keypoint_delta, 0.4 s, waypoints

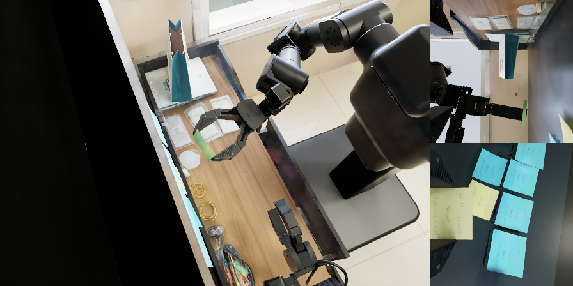R -28 689 313, -79 -7 -61, -58 -26 77, 75. L 157 804 199, -36 0 93, 0 -100 0, 98. Camera 1027, 0 91 42, 100 0 0

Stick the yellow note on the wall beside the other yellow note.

R481472493448492544487540563 L500500500500495500500504500
